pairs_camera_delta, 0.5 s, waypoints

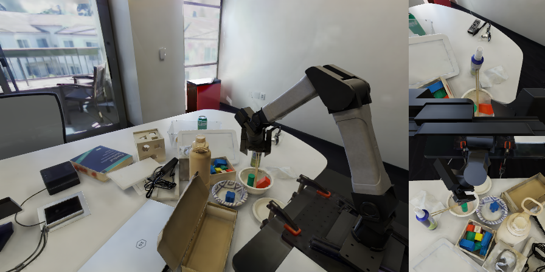R 226 81 871, 28 33 90, 95 5 -31, 73. Camera 637, 3 -88 -47

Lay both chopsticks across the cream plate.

position x=+3 y=+12 z=+3 rotation rx=-1.4 ry=+0.3 rz=-1.0
